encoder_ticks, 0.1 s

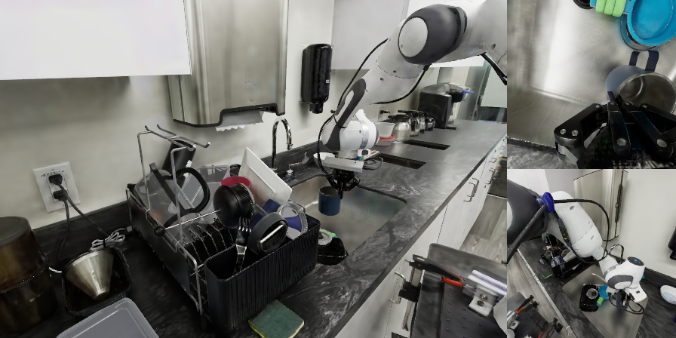R joints -31 45 -10 -102 13 147 34, 497 -417 -17, 1 1 -100, 99 10 1, 5. Camera 213 555 462, 56 -75 -35, -81 -59 -2
1698,2559,1935,887,2197,3715,2435,5

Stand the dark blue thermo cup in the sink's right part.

1757,2482,1918,804,2185,3716,2486,0
